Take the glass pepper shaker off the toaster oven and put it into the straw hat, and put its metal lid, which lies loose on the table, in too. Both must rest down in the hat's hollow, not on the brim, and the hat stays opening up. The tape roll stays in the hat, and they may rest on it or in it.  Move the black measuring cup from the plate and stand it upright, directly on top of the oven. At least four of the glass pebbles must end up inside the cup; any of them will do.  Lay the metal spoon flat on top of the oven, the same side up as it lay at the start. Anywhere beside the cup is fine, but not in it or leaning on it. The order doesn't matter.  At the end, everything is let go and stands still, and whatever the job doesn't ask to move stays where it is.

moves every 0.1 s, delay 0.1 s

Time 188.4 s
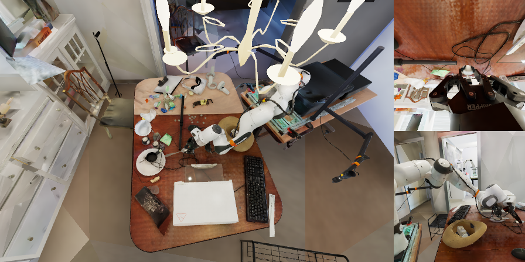C557 R478781388439579499505503400044e615683418

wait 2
R502501510500499500490
R503504520500497500490
R505507531500496500490
R509509538500495499490
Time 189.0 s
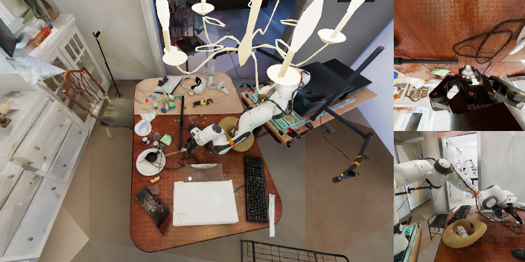C557 R477782390437578498506503400044e614683419

R511506538500495498490
R512503534500495497490
R511500528499495497490
R510499523499495497490
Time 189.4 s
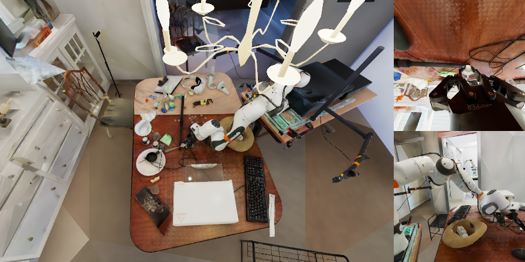C557 R476787402436577496510504401044e607680425

R508500520499495497490
R507501519500495497490
R504501514500495497490
R501500508500495498490e487487519
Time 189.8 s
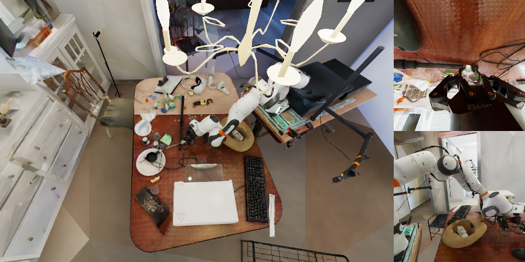C557 R475788410437577494513502401044e600676433

R498499499501496498490
R496497492501496499490
R498497488500496498490e500499500
R497500487501497498490
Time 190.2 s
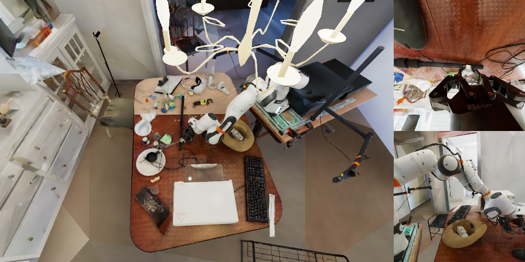C557 R472788413437577492514502401044e597676436

R497503490501497498490
R495504491502498498490e501507497
R498505492
R498506493501499499490
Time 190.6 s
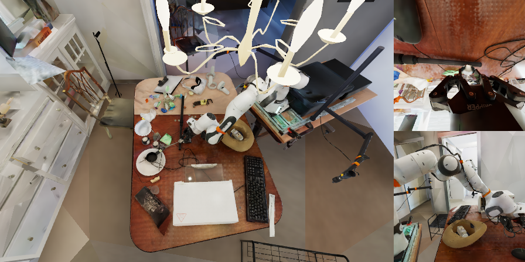C557 R470787411437577491516502401044e597677436

R499505494500499500490
R499504494
R499503494499499502490
R499503495
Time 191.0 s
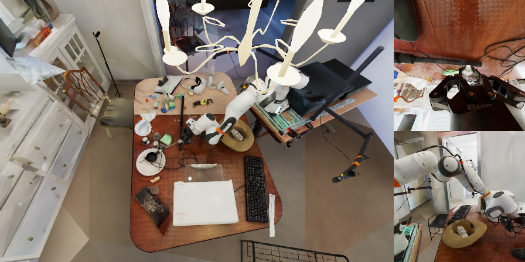C557 R469787411437577491517502401044e597678436

R500503494499499503490
R500503494499499503490
R501503494499499503490
R501503494499498502490
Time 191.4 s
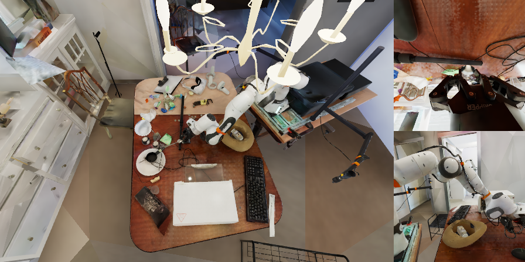C557 R468787411435575491515502401044e596679437

R501503494499498502490
R501502494499498502490
R501501494500498503490
R501502494
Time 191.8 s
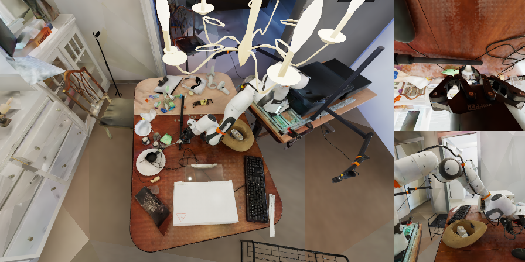C557 R468787410433573490515500401044e595679439

R501502495
R501502496
R501501497
R501500498
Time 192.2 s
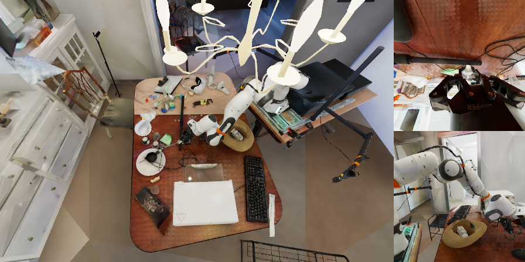C557 R468788409432572489516501401044e595680439

hold
hold
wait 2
R500498501499500501490
R499496500499500502490
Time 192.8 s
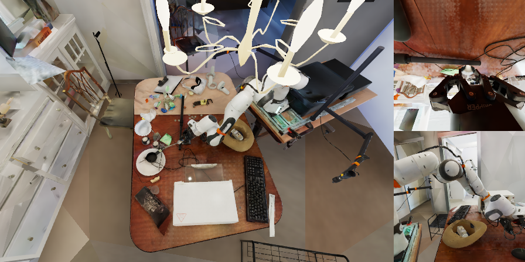C557 R468788409431572489517501401044e594680439

R499494500498500503490
R498493501499500503490
R499492499499500503490
R499492498499500503490
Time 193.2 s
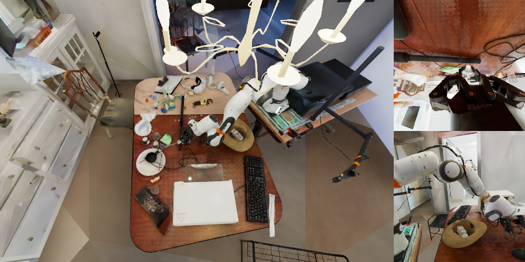C557 R467786409429569488516500401044e594681441

R502493495
R504494493499501502490
R506496491
R508496489499502501490
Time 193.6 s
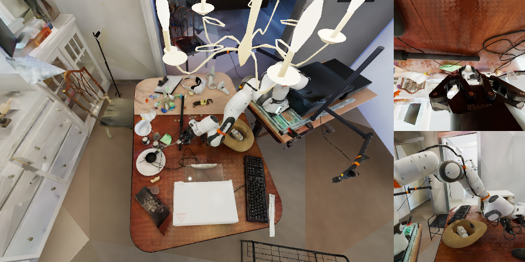C557 R467784407427567488516500401044e594681441

R511498486499503501490
R513499486499505500490
R513499486500505500490
R512499485500505500490
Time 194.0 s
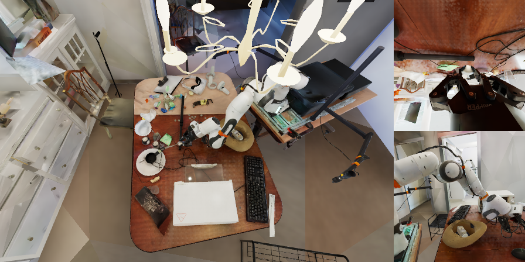C557 R470784403426566489515499401044e597681436

R511500484500505499490
R509500484499506499490
R507500484499506499490
R506499483498505500490
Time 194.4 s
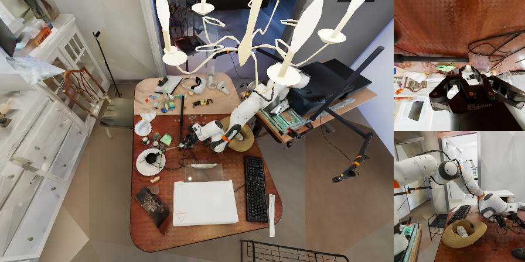C557 R473784399426566492511500401044e603683429

R505499483498505500490
R504499484498505500490
R503499486499505500490
R503499486499505500490
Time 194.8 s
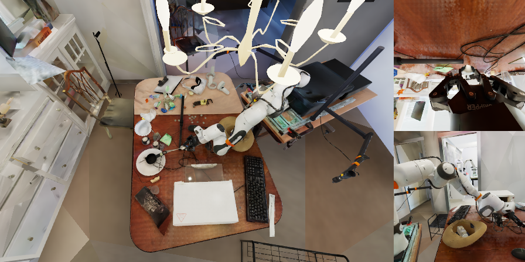C557 R476784394426567494508500400044e610687422

R504501487498505500490
R504502489498505500490
R503503493498504499490
R502503496498503498490
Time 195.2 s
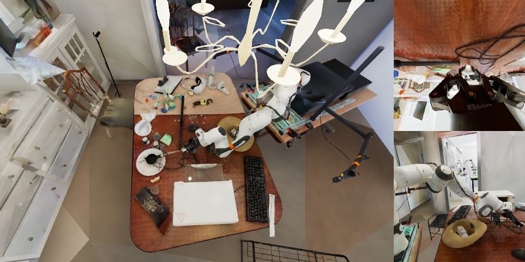C557 R478786391426567497506501400044e616692418

R501503498498503497490
R500502499498503497490
R499501498498503497490
R500501497498502497490e499498500
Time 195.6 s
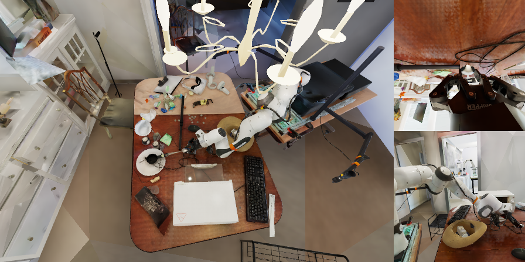C557 R479789391427569498505502400044e617694417

R500499496498502498490e500497500
R500498496
R499497498498502498490
R499497499498502498490
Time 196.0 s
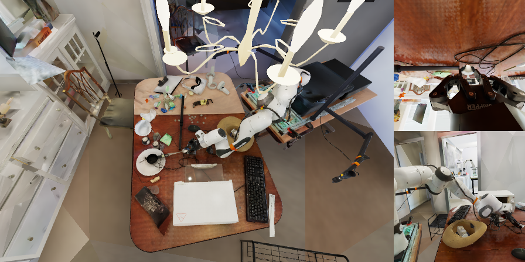C557 R479790390428569498505502400044e617694417

R499497499498502498490
R499496499
R499495499
R499495499
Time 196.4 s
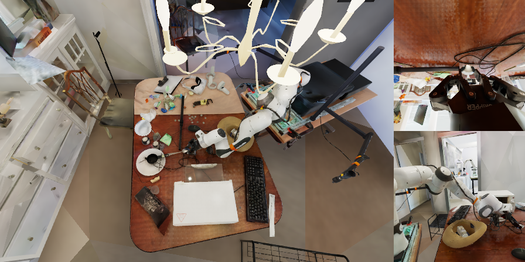C557 R479790390428570498503500400044e617694417

R500496499
R500497500
hold
hold
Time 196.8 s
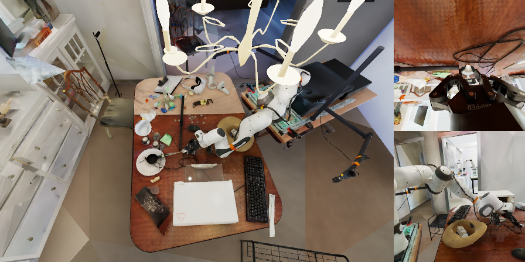C557 R478789390429570497503499400044e617693417

R501501502
R501501502
R501501502
R501501501
R501501501
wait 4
R498501497
R495501495500501501490
R491501493
R488502491
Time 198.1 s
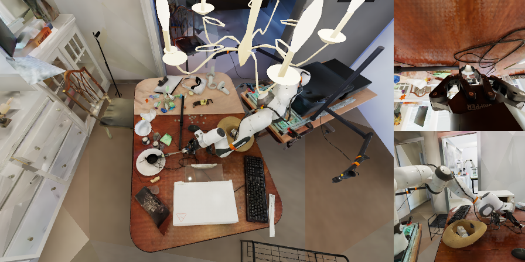C557 R478789390429571498502500400044e617693417

R486504489500501503490
R485506489
R485507488500500503490e492523509
R485508488e490521511
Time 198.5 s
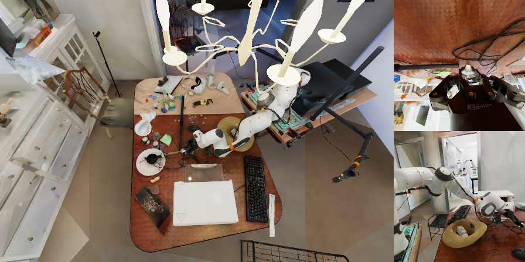C557 R475788389429570500500500400044e617696418

R484507488
R482506489
R482505489
R484506488499499502490
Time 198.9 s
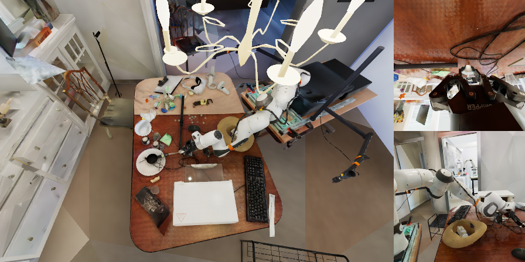C557 R472789388428570501500501400044e615699420

R487507488
R488508488e487517514
R489509488e486516515
R489509489498499502490
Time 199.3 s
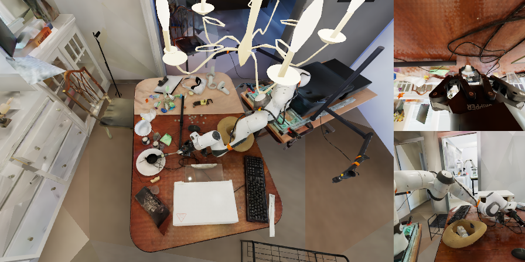C557 R469788387428569501500501400044e613702422

R492508490
R495508490
R498507490
R499507490
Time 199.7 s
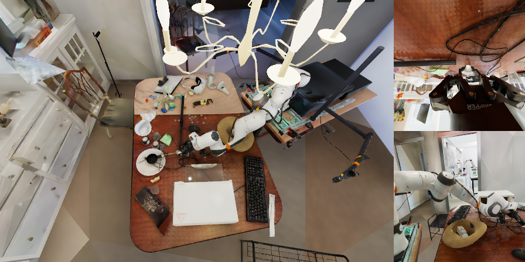C557 R467789387427568501499500400044e611703424

R499506491
R498506492
R498506493
R498504496
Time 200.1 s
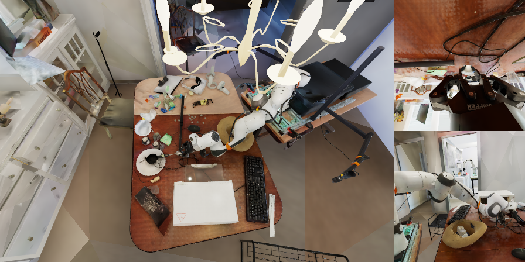C557 R467790385427568500500500400044e610704424

R499502497
hold
hold
hold
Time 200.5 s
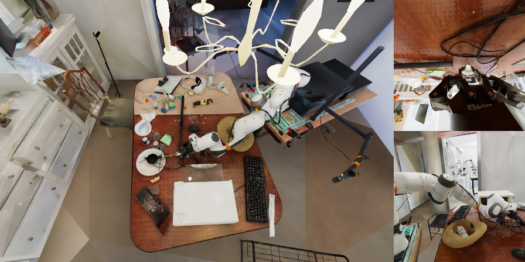C557 R466791384426568499501499400044e610706426

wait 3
R500499502
R500499502500498500490
R500499503
R500499503500497500490
R500499502500496500490
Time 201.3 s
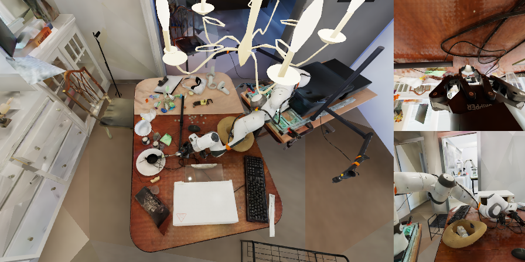C557 R466791385426568499501500400044e609706426

R501499501500495500490
R501496501500495500490e493484501
R501494501500496500490e493481501
R502491501
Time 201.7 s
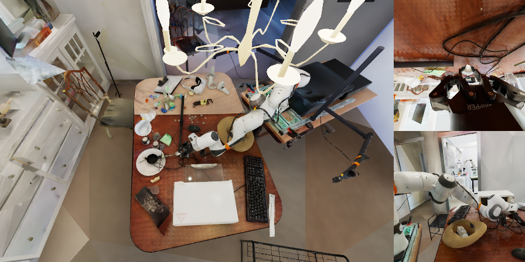C557 R465791385426567497505500400044e608706427

R503488501
R508488501
R512490502
R516493504
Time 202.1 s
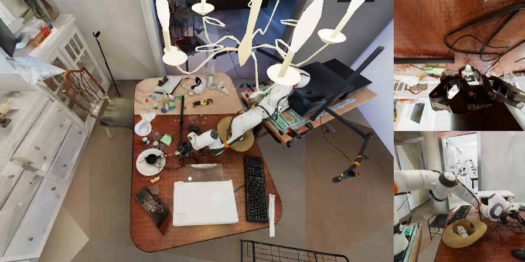C557 R465789386426567495506500400044e607702427

R518494506
R519493506
R518491506
R517488506501498498490
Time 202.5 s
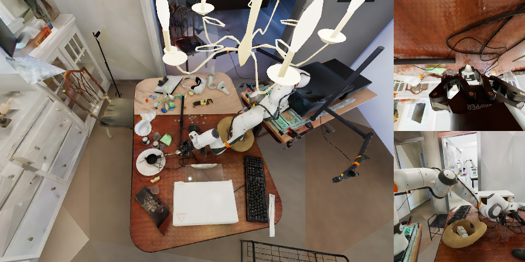C557 R467788387426567495505499400044e608699425

R516486506501498498490e503463493
R515485506502498497490
R514484507501498496490
R514485507501498496490
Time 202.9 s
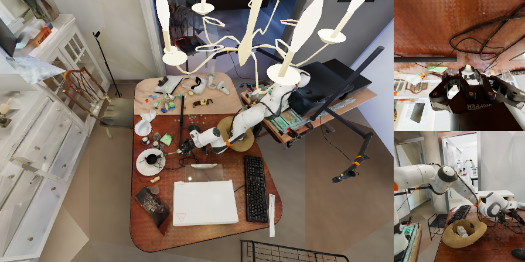C557 R469785388427568495507500400044e608693424

R514485507501498496490
R516487507501498497490
R518489507501498497490
R519491507501498496490
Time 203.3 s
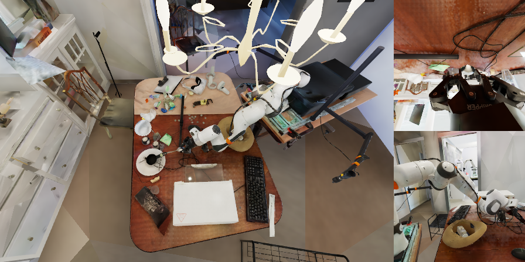C557 R470782389429570495507500400044e608686424

R520491507501498496490
R517492506501498497490
R514493504501498498490
R512495503
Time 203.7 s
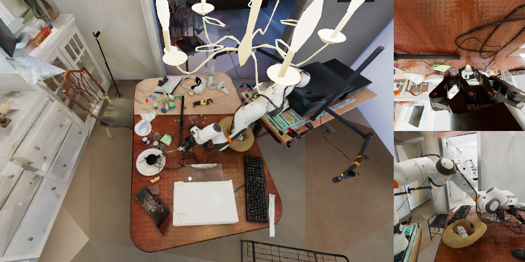C557 R473780391430572495507500400044e608682424

R510497502
R510498502
R509498501
R508497501
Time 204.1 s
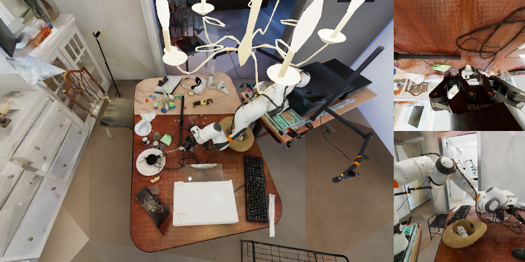C557 R474780391431572495508501400044e608680424

R505497501
R503497502
R501499501
hold
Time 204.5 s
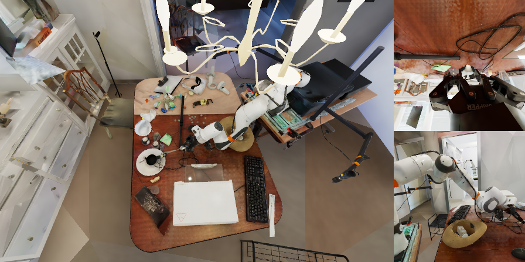C557 R475779391431572495509501400044e609677424

hold
R499502500
R498501500
R498501499
R498501499
R498501499
R498501499
R498501499
R500505500
R501508500
R503511501499500502490
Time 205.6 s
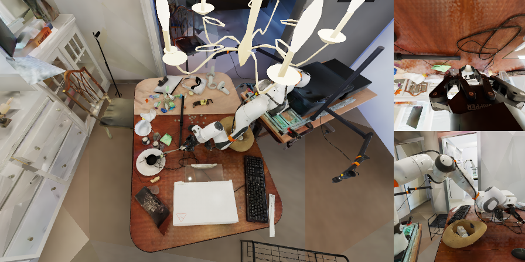C557 R476779392432573495509501400044e609677424

R504514501
R504515501
R504516502
R503514502
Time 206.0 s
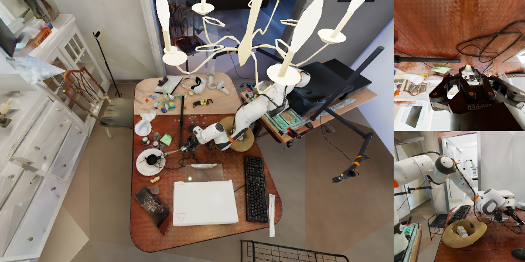C557 R477783392431572494510502401044e609679423

R502513502498501502490
R501509501
R500509501
R500510501
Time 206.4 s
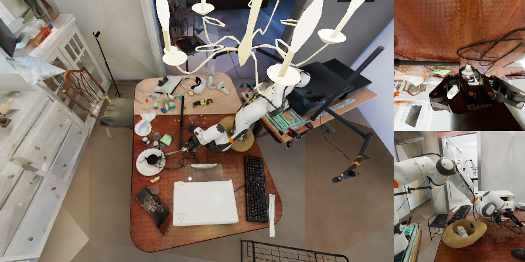C557 R478786392430571494511502401044e609681423

R500509501498502500490
R500508499
R500507497
R500505495498500501490
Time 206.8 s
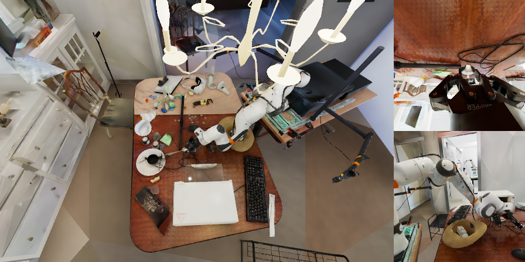C557 R479788393430571494511502401044e609682423

R501504493497499501490
R500503494
R499502497
R497501500
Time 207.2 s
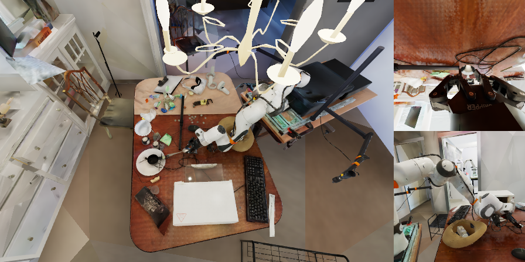C557 R480789391430571493511501401044e609683423

R496501501
R497501500
R497501500
R497501499
